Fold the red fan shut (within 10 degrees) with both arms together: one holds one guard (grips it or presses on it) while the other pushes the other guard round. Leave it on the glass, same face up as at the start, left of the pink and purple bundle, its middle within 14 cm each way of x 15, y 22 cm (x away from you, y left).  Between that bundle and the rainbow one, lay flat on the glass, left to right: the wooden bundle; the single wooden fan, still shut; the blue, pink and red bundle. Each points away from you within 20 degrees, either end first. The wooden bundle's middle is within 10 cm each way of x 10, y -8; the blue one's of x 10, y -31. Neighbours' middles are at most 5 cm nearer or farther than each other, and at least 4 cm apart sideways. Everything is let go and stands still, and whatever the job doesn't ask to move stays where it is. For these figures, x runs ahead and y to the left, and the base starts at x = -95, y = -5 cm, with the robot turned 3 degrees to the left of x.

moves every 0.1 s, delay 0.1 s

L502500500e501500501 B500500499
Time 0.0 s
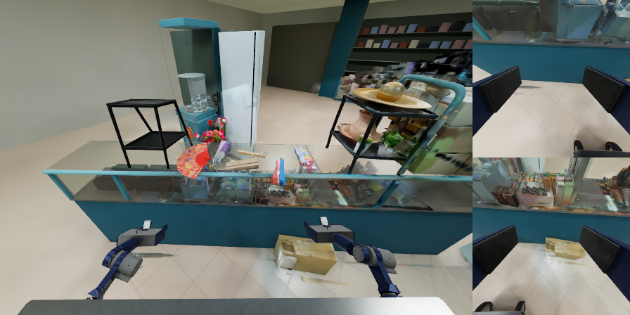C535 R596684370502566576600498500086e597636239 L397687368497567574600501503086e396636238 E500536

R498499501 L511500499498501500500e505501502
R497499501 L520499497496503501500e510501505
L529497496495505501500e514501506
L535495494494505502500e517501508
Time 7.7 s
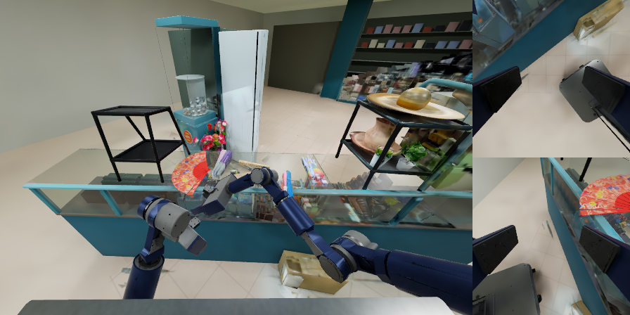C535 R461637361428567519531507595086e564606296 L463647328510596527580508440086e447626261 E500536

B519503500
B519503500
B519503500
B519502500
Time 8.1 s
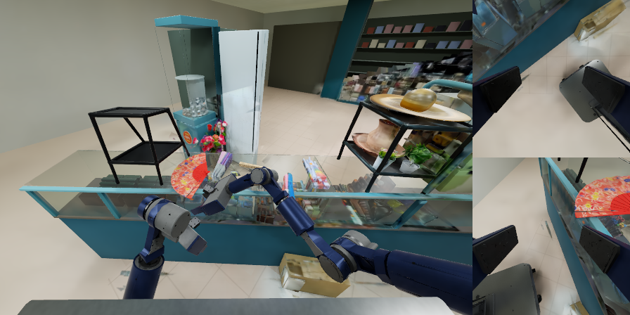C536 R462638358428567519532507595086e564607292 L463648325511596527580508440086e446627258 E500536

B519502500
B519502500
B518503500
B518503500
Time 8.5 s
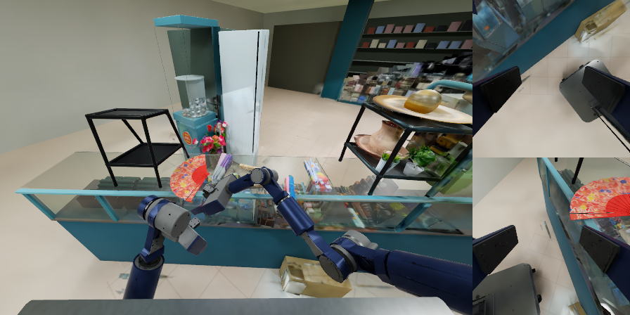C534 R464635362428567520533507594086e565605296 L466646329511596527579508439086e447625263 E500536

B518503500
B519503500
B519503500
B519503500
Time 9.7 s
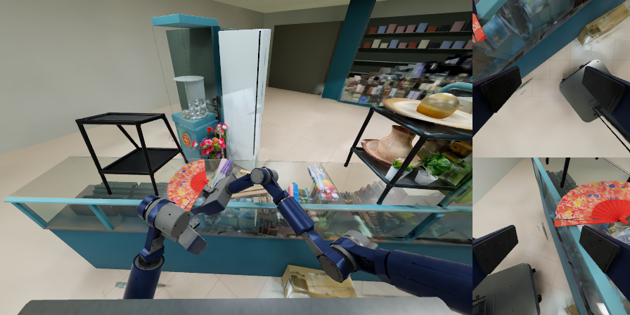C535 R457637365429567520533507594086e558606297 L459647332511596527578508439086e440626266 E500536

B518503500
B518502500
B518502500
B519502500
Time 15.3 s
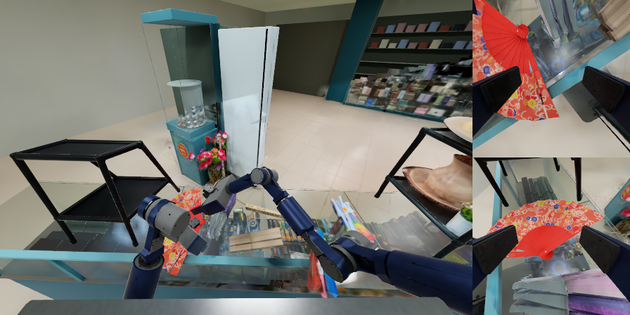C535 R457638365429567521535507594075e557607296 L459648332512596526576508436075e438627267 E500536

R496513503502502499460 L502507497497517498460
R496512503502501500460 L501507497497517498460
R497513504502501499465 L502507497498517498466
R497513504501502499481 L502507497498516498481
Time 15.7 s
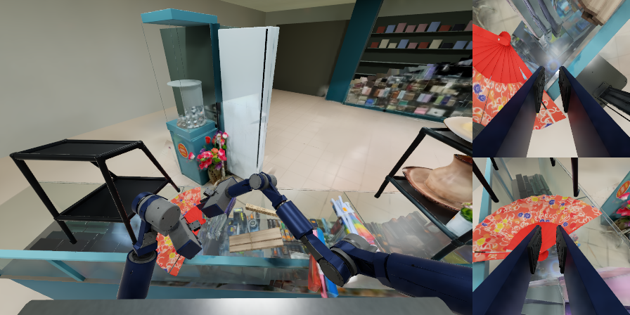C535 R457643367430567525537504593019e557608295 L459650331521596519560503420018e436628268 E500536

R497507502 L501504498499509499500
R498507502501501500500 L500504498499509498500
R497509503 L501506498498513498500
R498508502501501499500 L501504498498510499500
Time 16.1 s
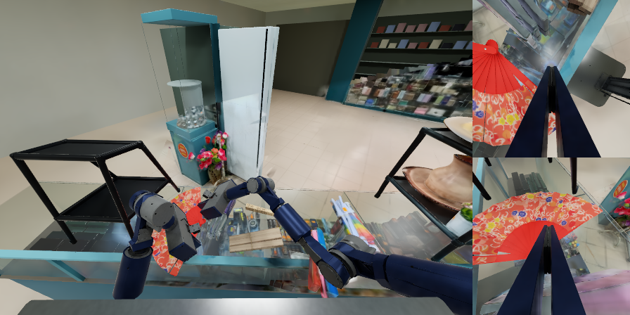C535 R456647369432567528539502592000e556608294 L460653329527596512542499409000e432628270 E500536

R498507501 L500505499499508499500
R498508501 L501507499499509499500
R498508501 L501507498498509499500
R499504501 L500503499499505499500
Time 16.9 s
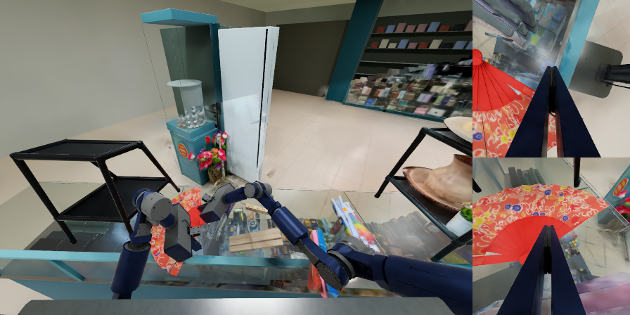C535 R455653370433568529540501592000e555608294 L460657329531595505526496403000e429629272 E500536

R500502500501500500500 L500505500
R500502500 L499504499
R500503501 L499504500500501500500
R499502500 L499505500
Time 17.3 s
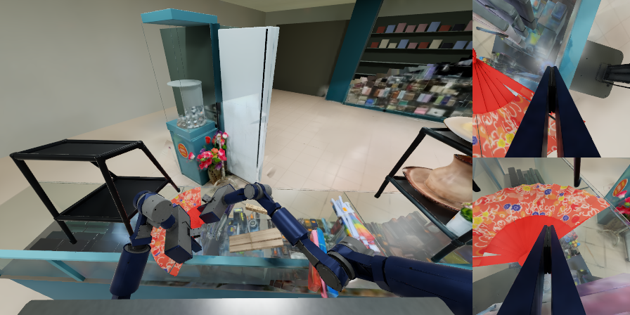C535 R455654370432568529540500592000e555609293 L460659329531595505526496403000e428630271 E500536

R499502500 L499504500
R499503500 L498502500500501501500
R499504500 L497501500
R499504500 L497501500
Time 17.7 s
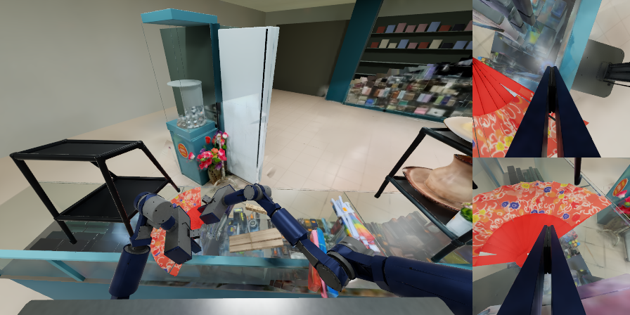C535 R455655370433568529540500592000e555609293 L459661329530595504525496403000e427630271 E500536

R499504500 L497501500500500501500
R499504500 L496501500500501502500
R500503500 L497500500
hold
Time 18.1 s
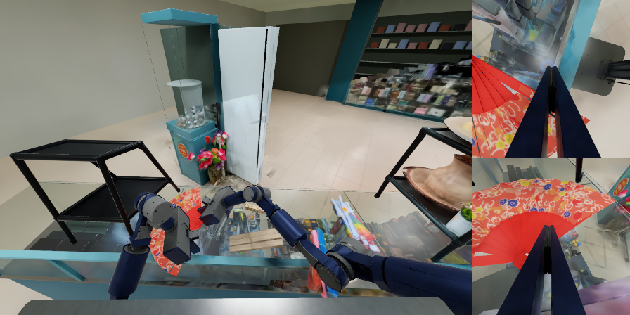C535 R455657370433568529540500592000e554608293 L458661329529596504524497403000e426630271 E500536

hold
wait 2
R497502499 L498503500
R494503499 L496505499
R496504499 L496504499
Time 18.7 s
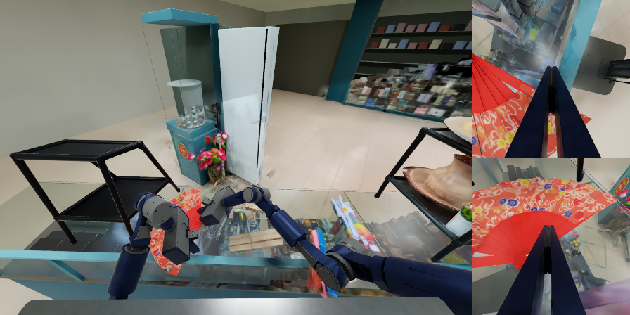C535 R454657370433568529540500592000e554608293 L457661329528596504523497403000e426630271 E500536

R499504500 L497503500500501501500
R500504500 L497502500
R500504500 L496501500
R500503500 L492500502500502502500
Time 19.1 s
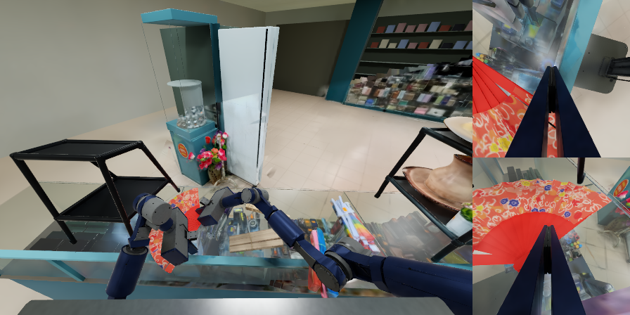C535 R452658370432567530540500592000e553608293 L456663329527596504523497403000e424631271 E500536

L488500503500503504500
L486500504501503504500
L491500502
L491501503500501503500
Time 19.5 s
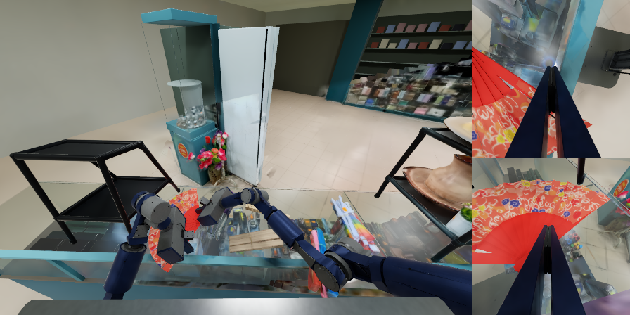C535 R452658370432566530540500592000e552608293 L451663330523597503519499402000e422631273 E500536

L489501505500502504500
L487500506500503504500
L492500504500502502500
L492500504500502502500
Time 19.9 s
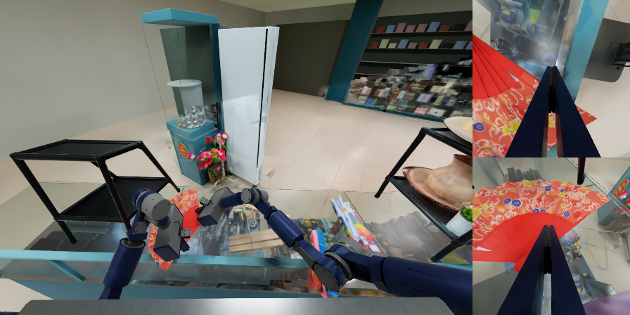C535 R452658370431566530540500592000e552608293 L447663332519598503516500401000e419630275 E500536

L489500506500503504500
L488500508500503504500
L493500505
L493500506500501502500
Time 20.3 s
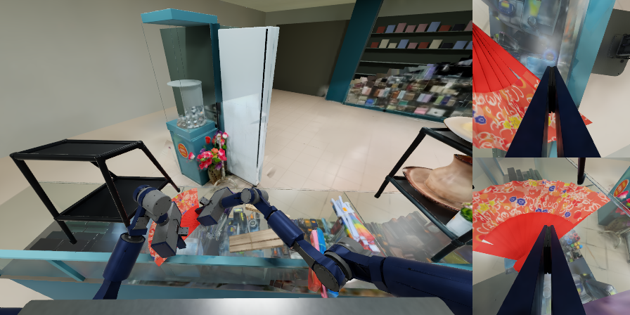C535 R452658370431566530540500592000e552608293 L443663334514599502512500401000e417629278 E500536

L490500508500503504500
L489500509500503504500
L494500506
L494500506501502502500
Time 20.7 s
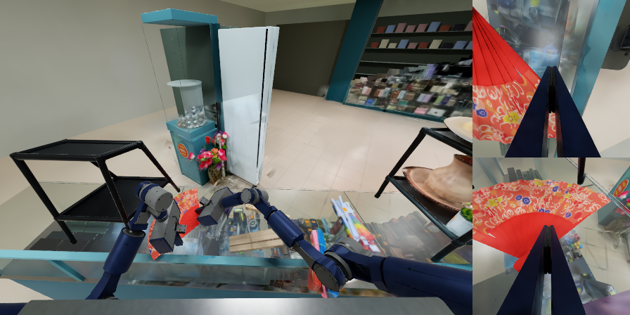C535 R452658370432566530540500592000e552608293 L439664337510600501509501400000e415628282 E500536

L492500509501503503500
L490500511500503504500
L494499507
L495499508500501502500
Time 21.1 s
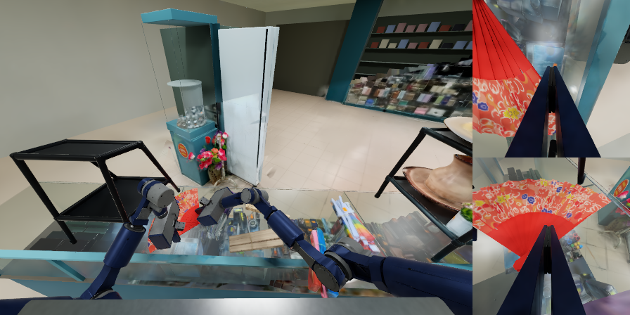C535 R452658370432566530540500592000e552608293 L436664340505600502505501400000e413627285 E500536

L493500510500502502500
L492500512500503503500
L495500508
L497500508501502502500
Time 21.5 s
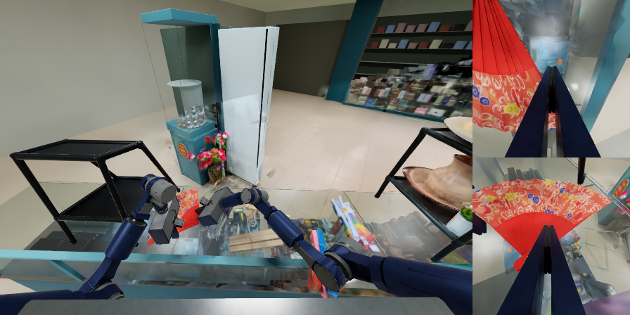C535 R452658370432566530540500592000e552608293 L433664344502600501502501400000e411625288 E500536

L495500511500503502500
L494500513500503503500
L497499509
L498499509500502502500
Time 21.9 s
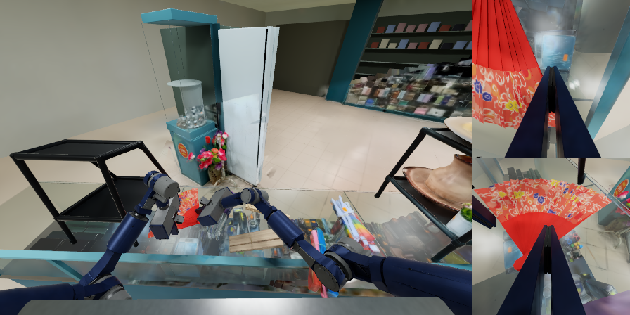C535 R452658370432566530540500592000e552608293 L431664349499600502498501400000e410622291 E500536

L497499512500503503500
L497499514500503503500
L498499509
L499499509500501501500
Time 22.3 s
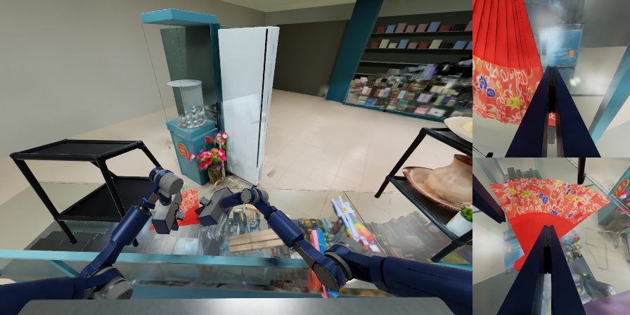C535 R452658370432566530540500592000e552608293 L430664353495600501495501400000e410620295 E500536

L499500512500502502500
L499499514500503502500
L499499509
L500499509501502501500
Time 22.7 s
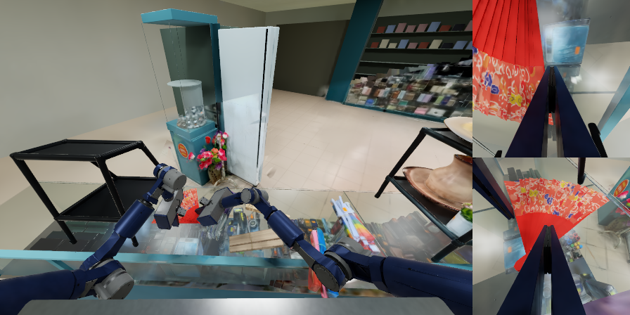C535 R452658370432566530540500592000e552608293 L430664358493600501491501400000e410617298 E500536

L500500512500503502500
L500499512500503502500
L502498513501503501500
L502499513500503501500
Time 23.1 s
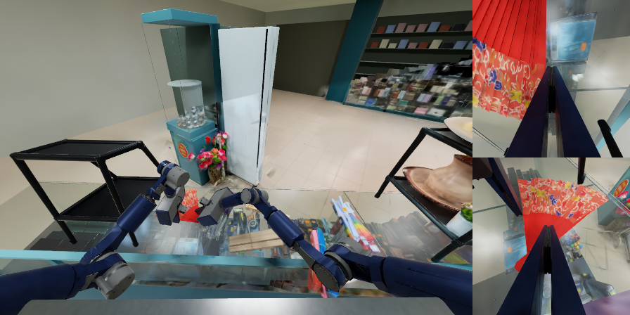C535 R452658370432566530540500592000e552608293 L429664363490599502487501401000e410613302 E500536

L502499511500502501500
L503499512500502502500
L504500513500503502500
L505498512501503501500
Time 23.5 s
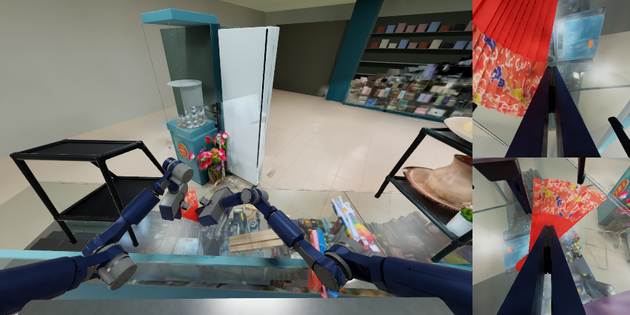C535 R452658370431566530540500592000e552608293 L430664368487599502484500401000e411609305 E500536

L505499511500503501500
L506499512500503501500
L506498511500503501500
L506500510500503500500
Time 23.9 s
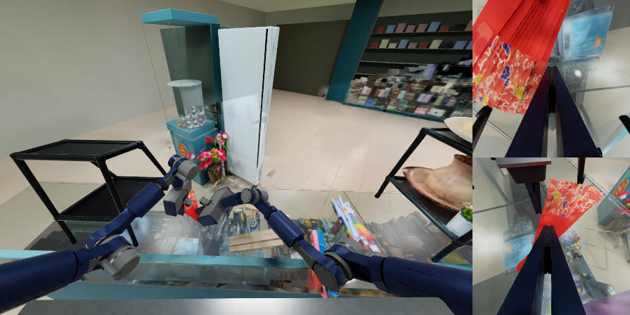C535 R452658370431566530540500592000e552608293 L432664372486599503480500402000e413605308 E500536

L508499512501503499500
L507499511
L507499510501502500500
L507499508
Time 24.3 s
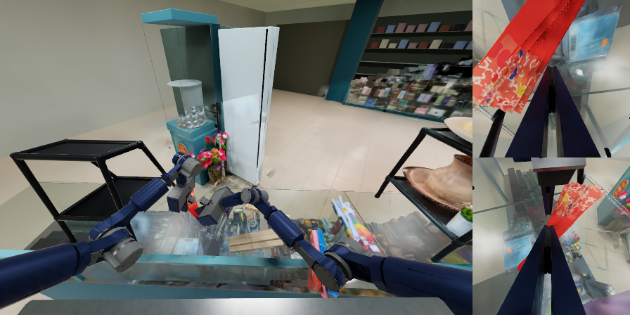C535 R452657370431566530540500592000e552608293 L435663377486599504476501403000e415600311 E500536

L507500508500502499500
L507499507
L506499505501501499500
L506500505501502499500
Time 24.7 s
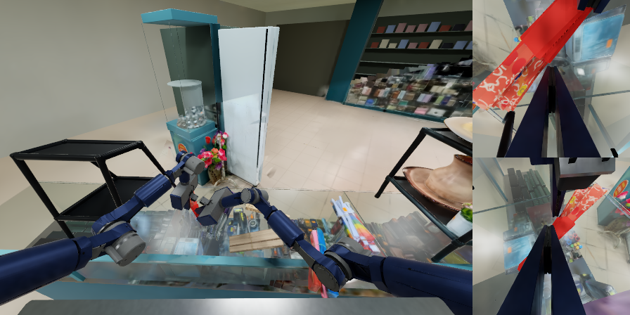C535 R452657370431566530540500592000e552608293 L437664380487599505473501404000e417597313 E500536

L506500505
L506499504
L506499504500501500500
L504500503
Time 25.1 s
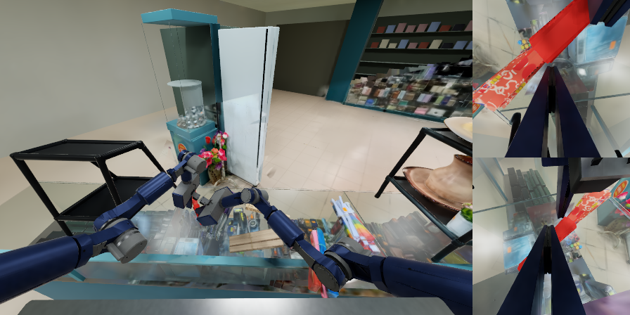C535 R452657370431566530540500592000e552608293 L439663382488599505471502404000e418595314 E500536

L504500502
L504500502501501499500
L504499503
L504500503500501500500
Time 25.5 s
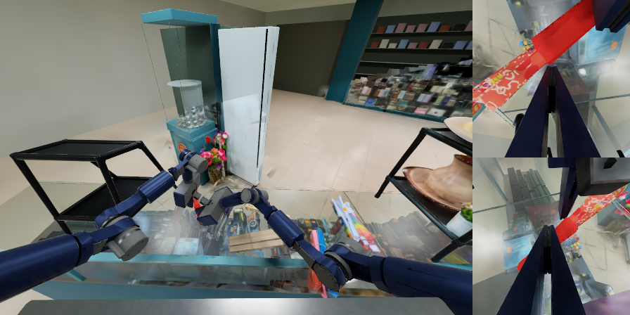C535 R452657370431566530540500592000e552608293 L440663383488599506470502404000e420593314 E500536

L506499503
L506500502500501499500
L505500502
L505500503500501500500
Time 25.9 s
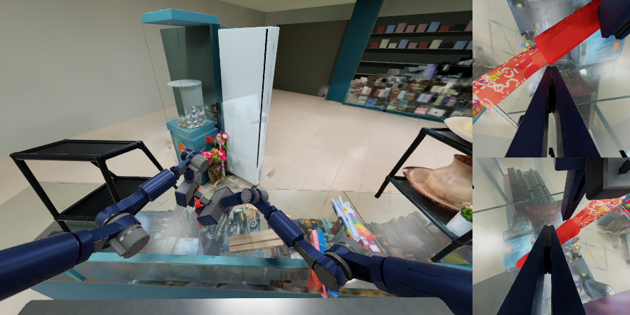C535 R452657370431566530540500592000e552608293 L442663384488599506469502405000e421591315 E500536

L506499503
L505500502501501499500
L503500501
hold
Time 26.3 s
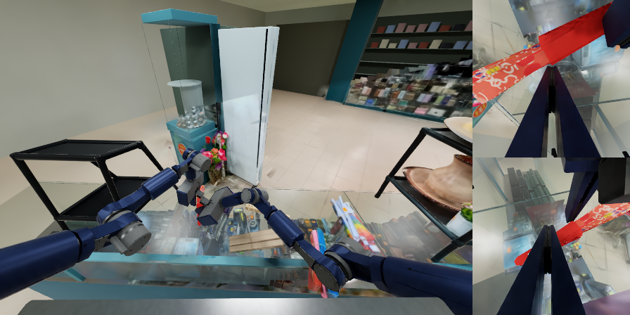C535 R452657370431566530540500592000e552608293 L444663385489599507468503405000e422590315 E500536

hold
hold
R500499499 L500499500
R500497500 L498498500
R500497500 L498497499
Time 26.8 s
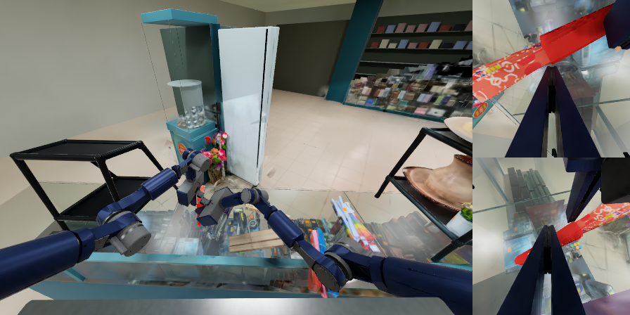C535 R452657370431566530540500592000e552608293 L444663385489599507468503405000e422590315 E500536

R500496500 L498497499
R500491500 L498494499
R500488501 L498491500
R500486502 L498491500
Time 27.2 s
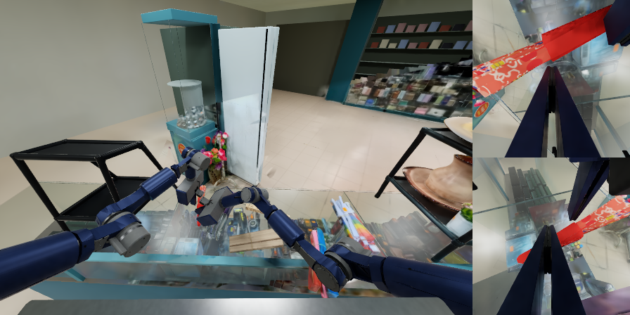C535 R452656369432567529540501592000e553608293 L444661384489599507467503406000e421590315 E500536

R500486501 L498491500
R499486501 L499491501
R500487501 L500491502
R500486501 L501491504
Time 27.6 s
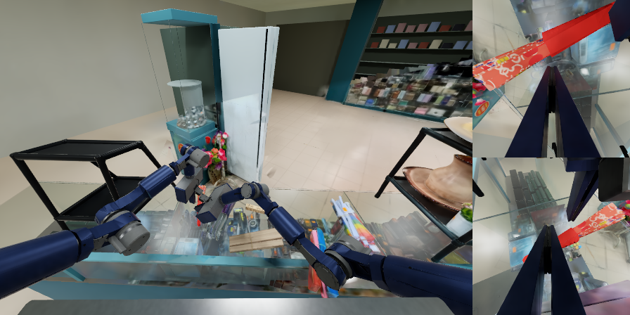C535 R452651369432567529540501592000e553607294 L443657385489599507467503406000e421589316 E500536

R500486501 L501491505
R500486501 L501491505
R500486501 L502492505
R499486501 L502492506
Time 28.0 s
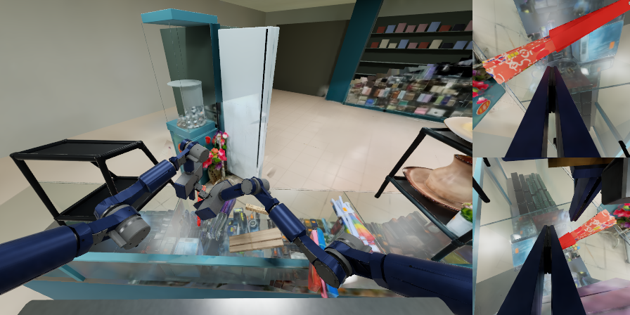C535 R452646369432567529540501592000e553606294 L443654387489599507468503405000e422585317 E500536

R499486501 L502491506
R500486501500501500517 L502491506500500500529
R500486501500501500517 L502492505500500500529
R499486501501500500525 L501491504500500500540
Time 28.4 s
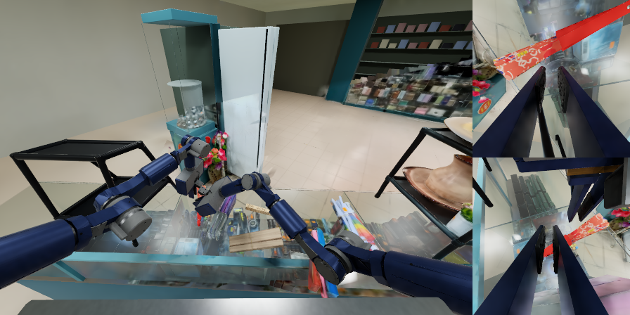C535 R453641370433568529541501591013e553605296 L444651389489599507468503405022e424579318 E500536

R499486501501500500518 L501490503500500500529
R500485501500500501523 L500490501500500500537
R500485501500500501517 L500490500500500500529
R500491501501500500505 L500494500500500500508
